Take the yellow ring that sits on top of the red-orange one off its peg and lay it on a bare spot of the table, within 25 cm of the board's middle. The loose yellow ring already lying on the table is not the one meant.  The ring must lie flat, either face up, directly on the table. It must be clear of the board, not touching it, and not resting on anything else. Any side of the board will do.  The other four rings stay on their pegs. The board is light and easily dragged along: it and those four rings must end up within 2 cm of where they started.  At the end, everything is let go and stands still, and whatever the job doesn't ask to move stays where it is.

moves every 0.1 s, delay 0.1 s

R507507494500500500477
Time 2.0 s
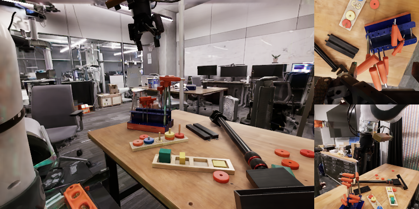C511 R493481405515598512422504563079e425411291

R513514487500500501477
R524528478500500501479
R532539472501500500489
R535554469
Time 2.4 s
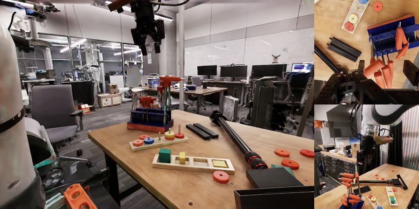C511 R497485401513599511423503564057e425411291

R534564469501499500500
R529572472
R526576477501499500500
R520576483
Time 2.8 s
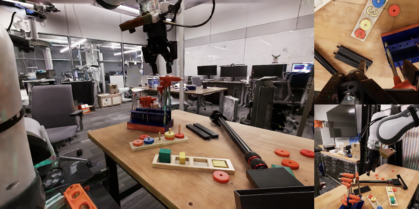C511 R506504392512599511424502564056e428410292

R517575487501499501500
R513568492
R511561495
R509550498
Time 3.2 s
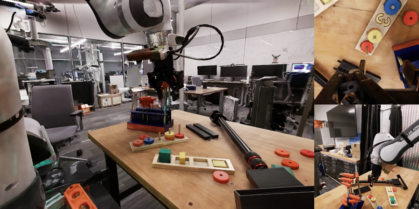C511 R509524388511599511424501565056e434409297

R507542499501499501500
R507530500
R506522500
R506513501
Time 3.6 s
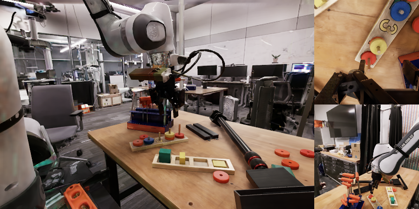C511 R510540387509599511424500565056e442410305

R505508501
R505504500
R505501500
R505500500
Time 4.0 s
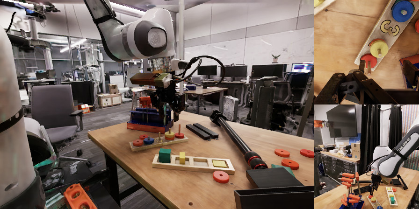C511 R510543387509599511424500565056e444410307

R505499500
R505499500
R505499500
R504500499
R502500499
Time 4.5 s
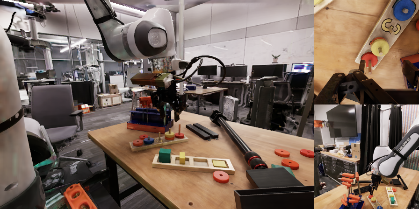C511 R511542388510599512423500564056e445410308

hold
hold
hold
hold
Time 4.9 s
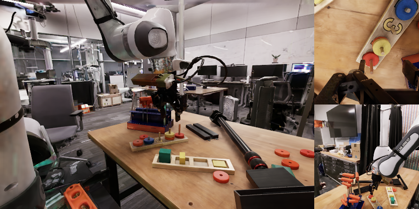C511 R512542387510599512423500564056e445410307

R499505501
R499510501
R497517502
R496522503500498500500
R496525503
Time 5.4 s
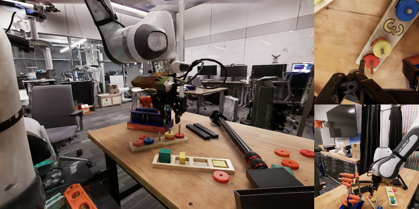C511 R512544387510599512423500564056e446410308

R496526504
R497523504
R498520504
R498516504
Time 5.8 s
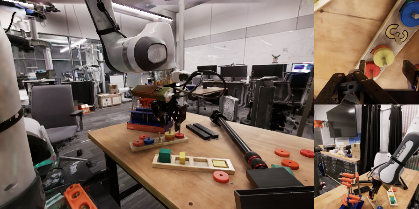C511 R511552387510599513423499563056e450411313

R498513504
R499509504
R499506504
R499503504
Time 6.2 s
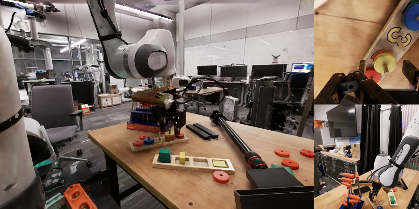C511 R511556387509599513423499564056e453412316

R499501504
R499500504
R499500504
R499500503
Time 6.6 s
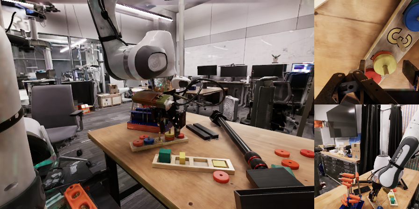C511 R511557387509599513422499563056e454413316

R500500503
R500500502
R501500502
R501500502
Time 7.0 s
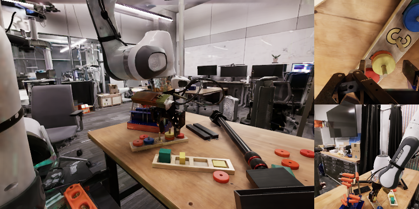C511 R510557388510599513422500562056e454413316

hold
hold
hold
hold
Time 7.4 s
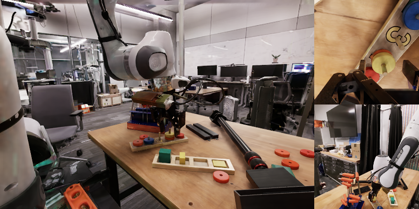C511 R511557388510599513422500563056e454413317

hold
hold
R499500499500499500460
R499500499500499500460
R499500499500499500460
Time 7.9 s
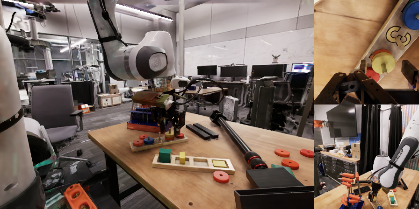C511 R511557388510599513422500563049e454413317

R500500499500499500460
R500500499500499500464
R500500499500499500465
R500500499500499500465
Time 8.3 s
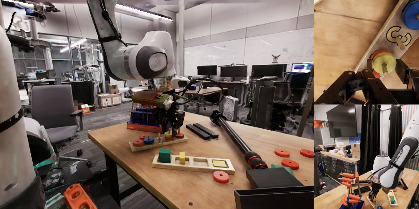C511 R511557388510599513422500563035e454413317

hold
hold
hold
hold
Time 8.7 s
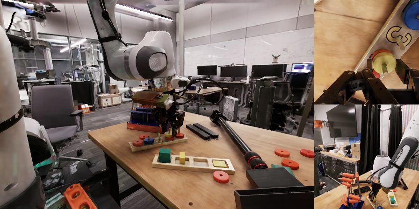C511 R511557388510599513422500562035e454413317

R498494497499501501490
R497489496
R497481496
R497473496
R498467497
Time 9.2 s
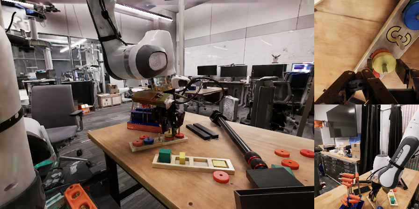C511 R511556388510599512421500562035e453412316

R498464498
R498467499
R499471500500500500490
R498480500
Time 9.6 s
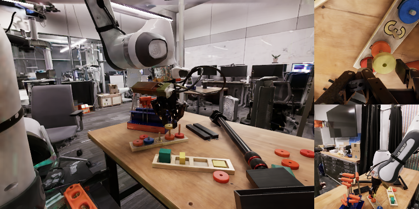C511 R511549388510599512422500562035e449411312

R497487500
R496492499
R496494499
R496494499
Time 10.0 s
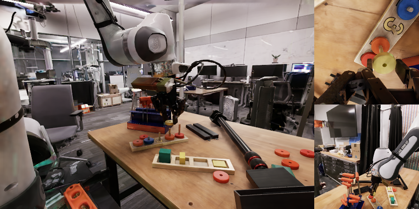C511 R512545388511599513421501562035e446410309

R496494499
R497494499
R498495500
R499497500
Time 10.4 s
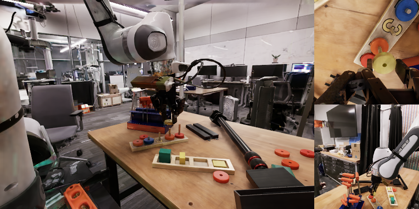C511 R511544388510599512422500562035e446410309

hold
hold
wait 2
R505501494
R510501487
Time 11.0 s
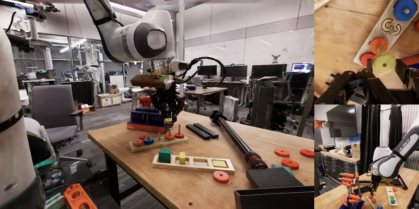C511 R511543388510599512422500562035e445410308

R521502474
R529502463
R536510453
R538518448
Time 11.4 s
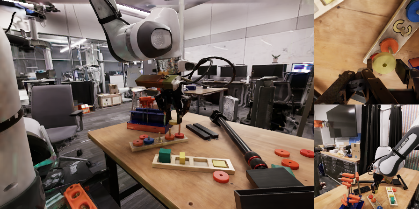C511 R516544383509599512421500562035e446410307

R529530458
R522540470
R513544485
R509544493
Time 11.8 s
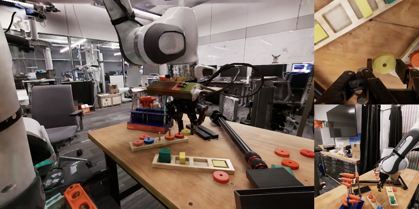C511 R524549371508599512422499562035e450411308

R507536496
R507529498
R506521499
R506515501
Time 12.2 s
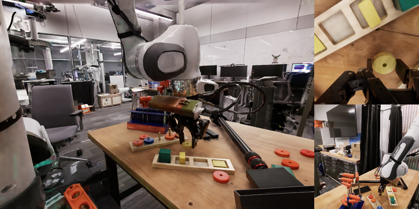C511 R524559369507599511422499562035e456412313

R506511502
R506509502
R506507502
R506506502
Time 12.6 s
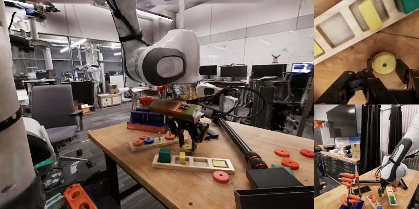C511 R524561369508599511422499562035e458413315

R507506502
R507506502
R505506501
R503505500
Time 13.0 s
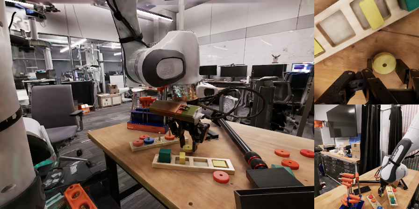C511 R525561369509599512422500562035e459413315

R502502500
hold
hold
hold
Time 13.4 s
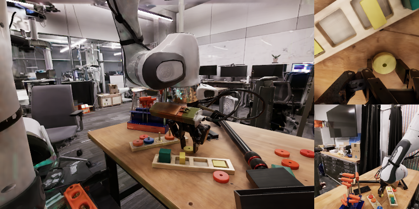C511 R526562369510599512422500562035e460414316

R500500499500500500518
R500499499500500500518
R500498499500500500518
R500498499500500500511
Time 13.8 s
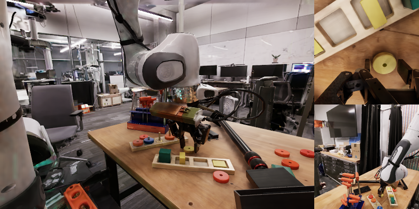C511 R526562369510599512422500562041e460414316

R500490500
R500482500
R499467499
R497454498
